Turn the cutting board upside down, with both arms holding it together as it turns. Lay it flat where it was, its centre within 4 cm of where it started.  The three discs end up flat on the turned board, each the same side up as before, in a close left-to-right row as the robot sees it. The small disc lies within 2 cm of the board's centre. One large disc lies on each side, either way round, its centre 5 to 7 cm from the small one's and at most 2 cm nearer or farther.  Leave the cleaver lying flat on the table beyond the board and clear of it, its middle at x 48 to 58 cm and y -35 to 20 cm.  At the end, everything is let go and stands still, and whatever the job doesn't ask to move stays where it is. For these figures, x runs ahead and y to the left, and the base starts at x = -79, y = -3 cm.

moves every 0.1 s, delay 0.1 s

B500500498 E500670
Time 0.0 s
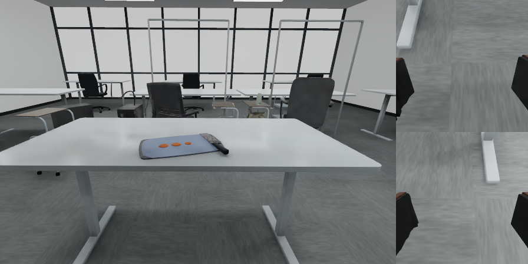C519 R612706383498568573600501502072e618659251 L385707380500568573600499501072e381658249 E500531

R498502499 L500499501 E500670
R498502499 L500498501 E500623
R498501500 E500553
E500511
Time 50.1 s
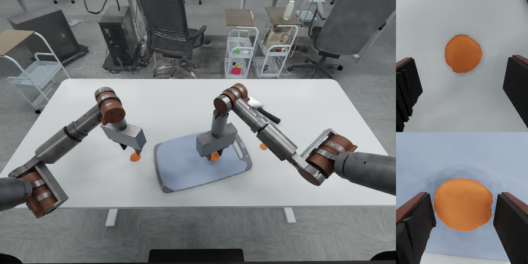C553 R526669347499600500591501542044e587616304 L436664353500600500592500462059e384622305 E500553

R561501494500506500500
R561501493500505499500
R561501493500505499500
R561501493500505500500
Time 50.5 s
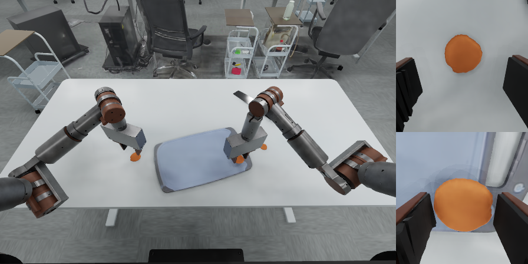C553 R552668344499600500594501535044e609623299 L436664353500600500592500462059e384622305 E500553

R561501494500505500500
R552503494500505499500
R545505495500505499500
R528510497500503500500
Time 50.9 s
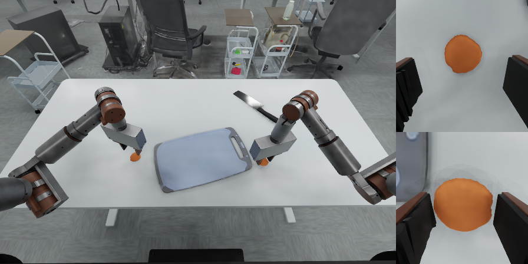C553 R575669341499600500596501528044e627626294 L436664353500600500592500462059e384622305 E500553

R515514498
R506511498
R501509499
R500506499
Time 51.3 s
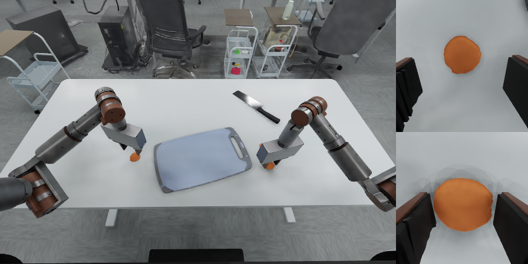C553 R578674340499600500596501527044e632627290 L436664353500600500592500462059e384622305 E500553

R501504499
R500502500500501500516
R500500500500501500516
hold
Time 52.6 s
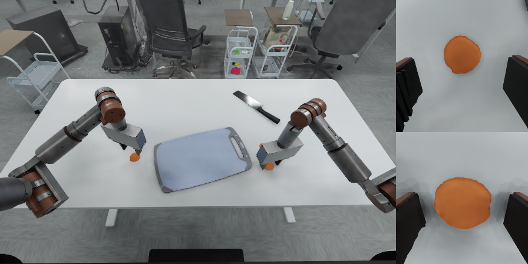C553 R579675340499600500596501526060e631627291 L437664352500600500593500464068e386623304 E500553

R491483508500500500512 L526503489500485498500
R482480516500500501512 L537504484500478497500
R469487527500499503500 L543505481499475496500
R459495535499499504500 L546505480499473496500
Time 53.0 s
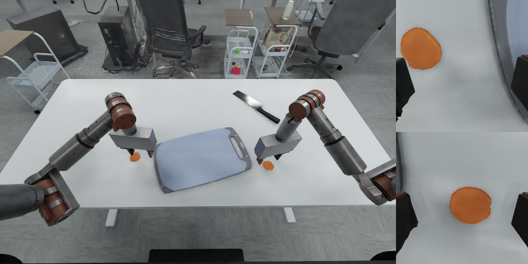C553 R570669348497600499596503526072e622623298 L453666346505600501600495502071e398628298 E500553

R457497535499500503500 L538506483499477497500
R459497534500500503500 L529506487500481497500
R468499526 L518508492500488498500
R475501519499500502500 L511511494499496499500
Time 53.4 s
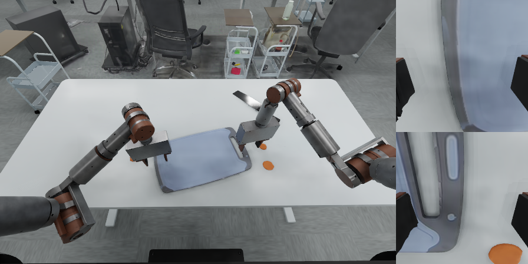C553 R555669362493600498596507526072e609619306 L464670341508600502596492526071e407631292 E500553

R485505511 L505510497e493500502
R493507506 L501508499500498500500e489499504
R497508502 L498504501
R499506500
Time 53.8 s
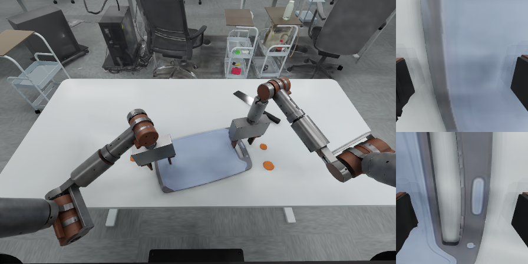C553 R552672364492600498596508526072e605617308 L465672340508600502596492528071e407631292 E500553

R500503500
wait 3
R499500499
R498501499 L501500500
R498501500501499500500 L501501500
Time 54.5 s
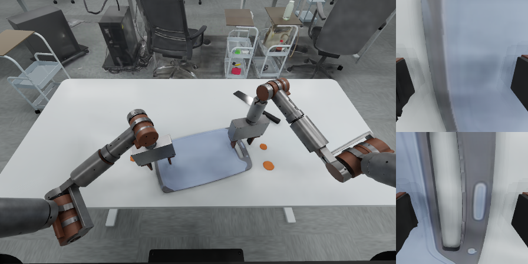C553 R551673364492600498596508526072e604617307 L465673340508600502596492528071e407631292 E500553

R498501499
R498501499 L501501500e493497507
R498501499 L501501500500501500500e492496508
L500501501
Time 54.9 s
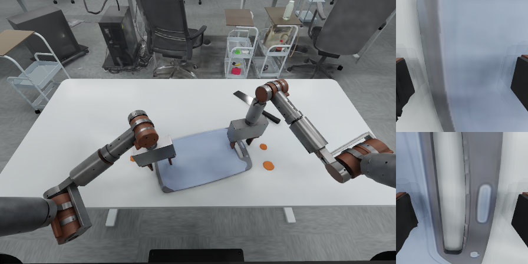C553 R550673364492600499596508527072e604617307 L465673340508600502596492527071e405631293 E500553

R499501500
R498501499 L501501500
R498501499
R498501499 L501501500
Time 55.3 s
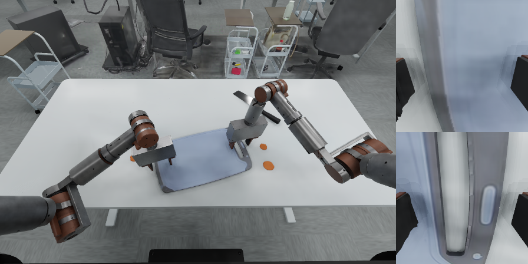C553 R550674364492600499596508527072e604618307 L465674340508600502596492527071e405630294 E500553

R498501499 L501501500e495497505
Le494497506
R500501500 L499501501
R500502500 L500502500
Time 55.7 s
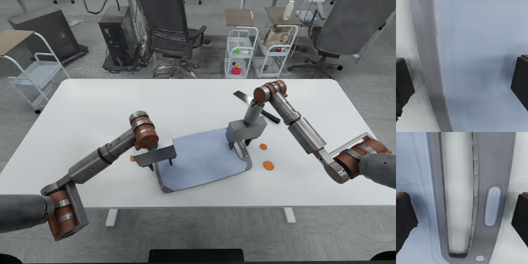C553 R549675364492600499596508527072e603618307 L466674340508600502596492527071e403630295 E500553

R500502500 L500502500
R500501500
R500502500 L501501500
R500500500 L500500500
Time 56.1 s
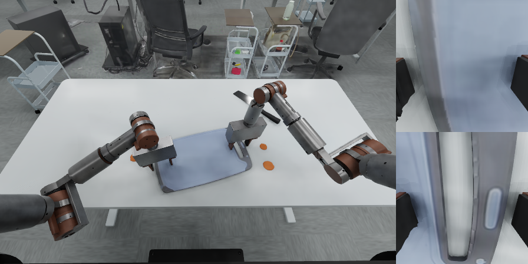C553 R549675364492600499596508526072e603618307 L466675341508600502596492528071e403630295 E500553

R500500500 L500500500
R500500500 L501500500
R500499499 L500498499
R500498499 L500498499
hold
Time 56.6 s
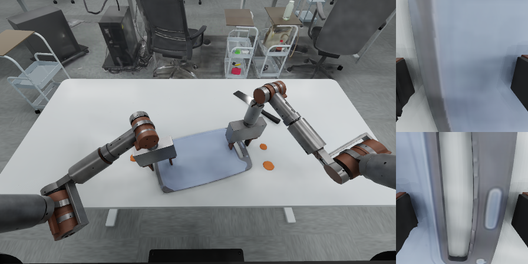C553 R549675364492600499596508527072e603618307 L466675340508600502596492527071e403630295 E500553

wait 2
R500501500
R501502500
hold
R500502500
R500502500
R500500500
hold
R500499500
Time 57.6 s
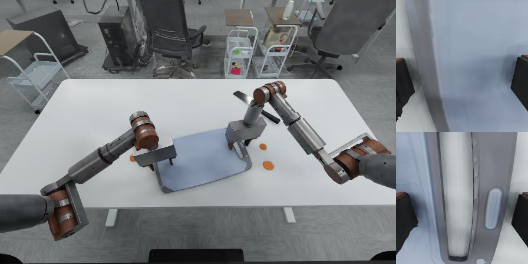C553 R549675364492600499596508527072e603618306 L466675340508600502596492527071e404630295 E500553

R500499499
hold
R500499501 L500499500
R500497501 L500498501
R497498500 L502498502
R495499499 L504499502
R495499499 L505499501
R496499499 L504498501
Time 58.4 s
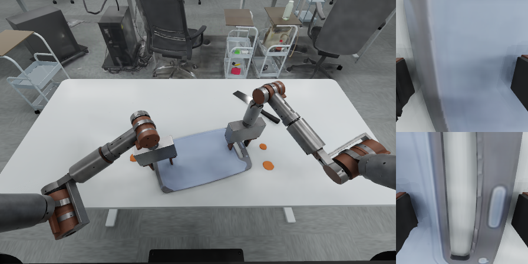C553 R548675363492600499596508527072e602618306 L467674341507600502596493527071e404629296 E500553

R497499499 L504498501
R497499499 L503499501e498496506
R498499499 L502499501e496496506
hold
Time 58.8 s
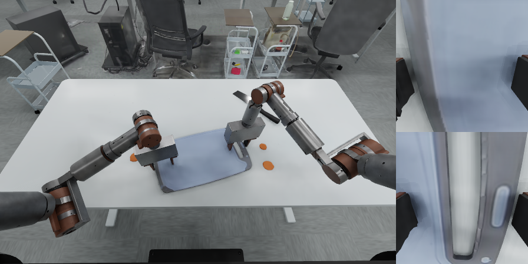C553 R548675363493600498596507527073e602618307 L467675341506600501596494528072e404629297 E500553

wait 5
R498499500 L502499500
R497499500 L503499500
R497498499 L502498501
R498496499 L501496500
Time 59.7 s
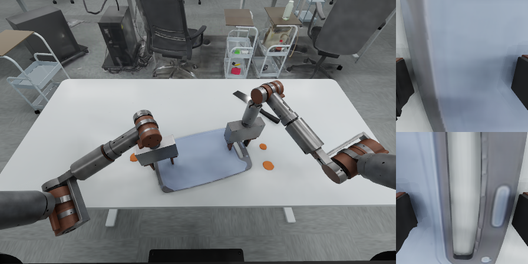C553 R548675363494600498596507527073e602617307 L467675341506600501596494528072e404628298 E500553

R498495500 L501494500
R498494500 L502493501
R499494493500501501500 L501494496
R498495487500502501500 L500495492500501500500e494499502
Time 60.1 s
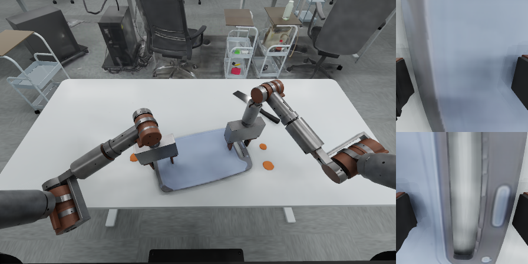C553 R548672362493600499596507526074e602619305 L467672340506600501596494528072e404628298 E500553

R498496478500504500500 L500496487500503500500e492501500
R498498470499504500500 L498496483501505500500
R498499462500505501500 L498499477500506499500
R498500455500506501500 L497500473500507499500
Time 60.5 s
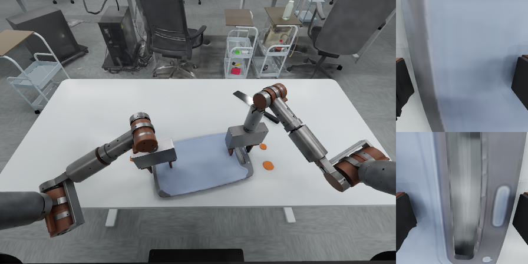C553 R548671350494600499598506519074e604624300 L466671333506600501597494522072e401630296 E500553

R498502452499506501500 L497500472500507500500
R497501453500506500500 L498500472500507500500
R497500454500506500500 L498499473500507499500
R496500453500506501500 L498499473500507499500e500511480
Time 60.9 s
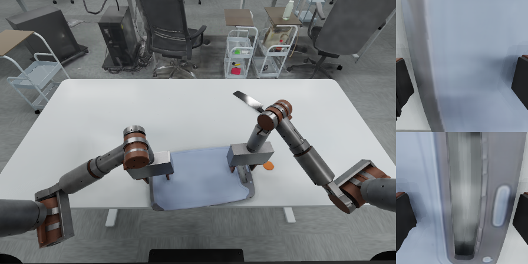C553 R547672329494600499599506509074e607632287 L464671321506600501599494512072e398633290 E500553

R496501457500505501500e498515469 L499500475500506500500e504511479
R497501462499504501500 L501501476499505500500
R497502471499504501500 L501501482499505499500
R497502479500503500500 L500501487500504499500
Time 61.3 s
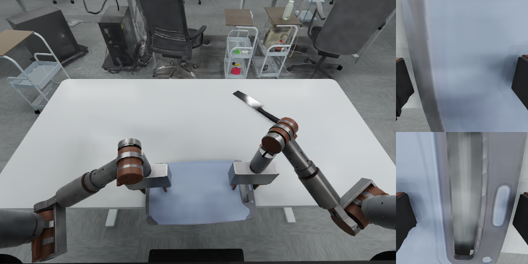C553 R547673313494600499600506501074e607637277 L463672312506600500600494504072e398637284 E500553

R497501485 L500501491e505506485
R498501488500501501500 L501501493e508506484
R499502494e507500500 L502503496
R499505498e508498504 L501504499
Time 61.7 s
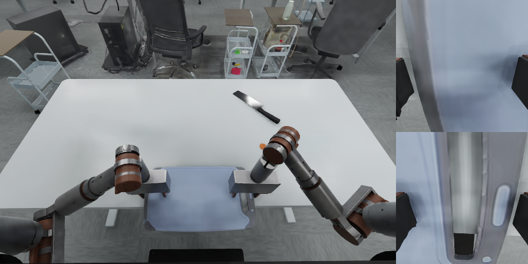C553 R546674308494600500600506499074e608638273 L462673309506600500600494503072e399639279 E500553

R502503501 L498503500
R504501500 L497502499e501503491
R506500500 L495500499e502503490
R507498500 L494498499
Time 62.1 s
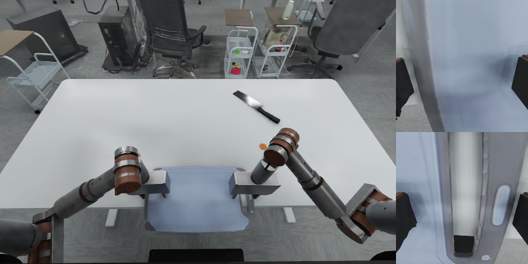C553 R546674308492600500600508500074e611638274 L462673309508600500600492501072e398639278 E500553

R504499500 L496498500
Re504498505
Re503498505
hold
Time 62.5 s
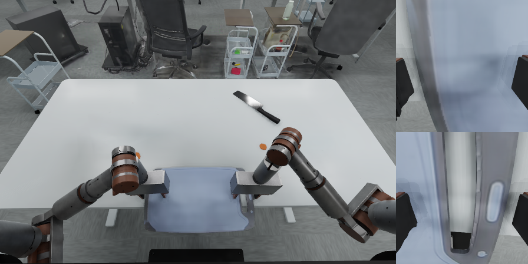C553 R547674308491600500600509500073e613638274 L462673309508600500600492501072e397640277 E500553

hold
hold
R502496501499497507500 L498496510499504492500
R504492502498494515500 L496493520498507485500
R508491503496492521500 L491490523497508479500
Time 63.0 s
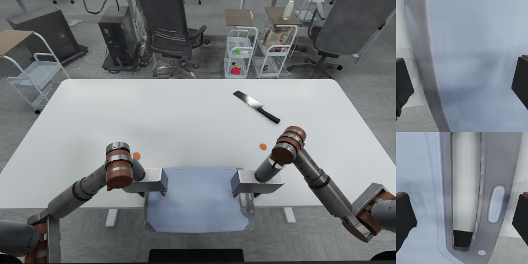C553 R547672309480598498598520505073e619638272 L461671313519598497598480496072e391639277 E500553

R510489503496490525500 L490488522497510475500
R512490502496490525500 L488489506497509475500
R512491500495490525500 L489489490496509474500
R512491496495496526500e536495472 L489491481496505474500
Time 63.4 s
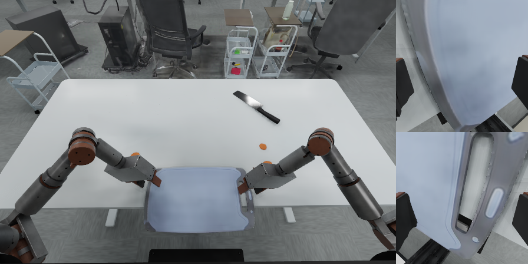C553 R550666309444581486579558519073e635637263 L459666315556581486579442482072e375639269 E500553

R512492492495501526500e530498461 L488492478496499474500e475504445
R512496483495506526500 L488494473495494474500e482504430
R510497477494510526500 L489496470495489474500
R511499473493511525500 L490499470495488474500
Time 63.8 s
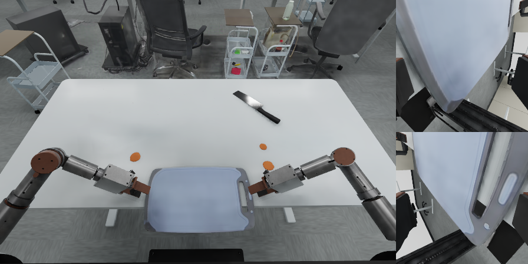C553 R555662303412546489545589509073e643636238 L454662303588546489545411491072e366638239 E500553

R510499472494512526500 L491500471494488474500
R507504459497518522500 L492504461497482479500
R505509448498523518500 L494508450499477483500
R499522462498517516477 L502522463499483484478
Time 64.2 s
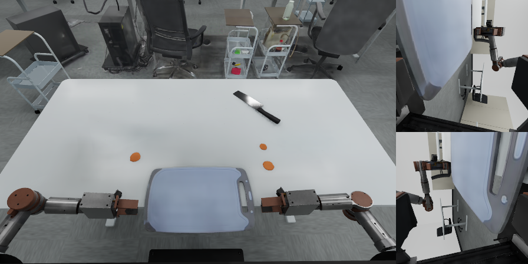C553 R557665286402515512515599500065e634635211 L452664286598515513515401500064e371635211 E500553

R492534484499511515477 L508534484500489485478
R491528497500506512493 L508529497500494489493
R492521503500502508500 L507521503500498492500
R496510504501501503500 L504510503501499496500
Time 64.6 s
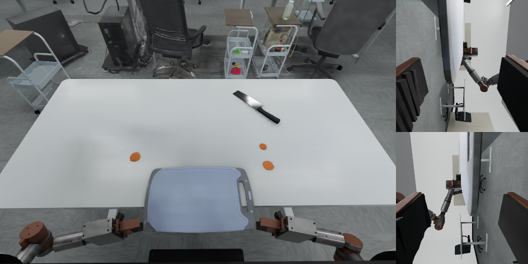C553 R553680286402501520501600500052e623638205 L453680285598500522500400500050e379637203 E500553

R499501502 L501501503
L500499501
hold
hold
R494499502499500501489 L505500501499501500490
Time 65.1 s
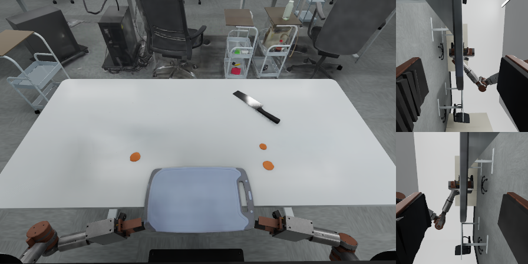C553 R553680287402501520501600501051e622639207 L453680286597500523500400500050e380638205 E500553

R489499503499499501489 L510501502499501500490
R485499504500499500485 L515500503500500500485
R482500504500500500487 L518499504500500500486
R485499503500500501487 L515499503500500500487e499501504
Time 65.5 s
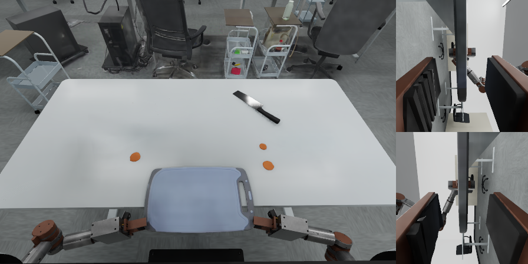C553 R547681288402500519500600499031e620640208 L459680287598500522500400500029e381639205 E500553

R489499502500500500490 L510499502500500500491e494501503
R495500501500500500477 L505499499500501500477
R499499500500500500478 L501500500500500500479
R500499501500500500493 L500500500499500500493
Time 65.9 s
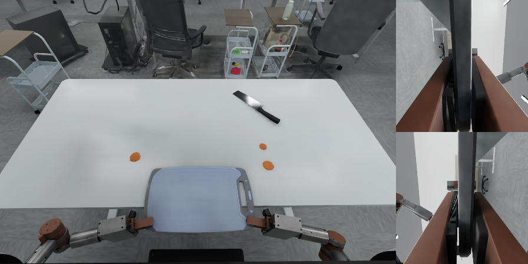C553 R546676287402501520501600501008e618636206 L463676287598501521501400499008e382635206 E500553

R500500500499500501493 L500499500499500499493
R500499500499500500493 L500499500499500499493
R500495500 L501495500
R500492500 L500491500
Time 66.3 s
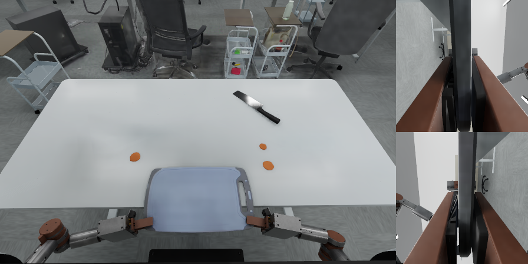C553 R545676287402501520501600499008e619636205 L463676287598501521501400501008e382635206 E500553

R500484500 L500483500
R500476500 L500477500
R500486499 L500486499e492496496
R500497499 L501496499e493499500
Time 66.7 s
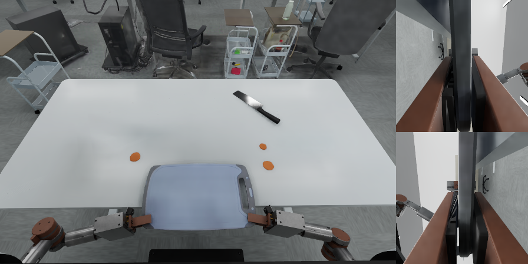C553 R545669287402501520501600499008e619635203 L463669287598501521501400501008e380634204 E500553

hold
hold
hold
R500487502499500500493 L500488501499500500493
R501476503497500500493 L500476502497500500493
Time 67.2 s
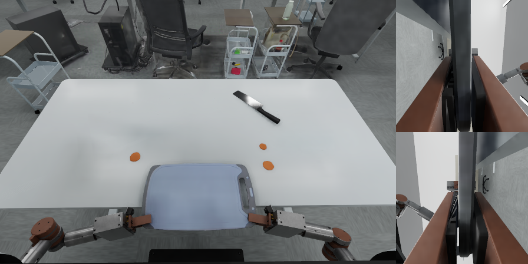C553 R545665287402501520501600498008e621634202 L463665288598502521501400502008e378633203 E500553

R501464511491500500493 L501463511491500500493
R501454520486500500493 L501454520486500500493
R501466536485500500493 L502466536485501500493
R502483550484500500493 L502482551484501500493
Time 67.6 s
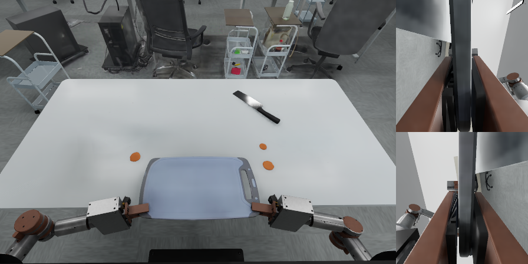C553 R546652296402505520500597477008e625635207 L463652297598506520501403523008e375635209 E500553

R502484556483500500493 L502484555483500500493
R502482556481500500493 L503482555481500500493
R502473551479499500493 L503474551479500500493
R502465547477499499493 L502465547478500500493
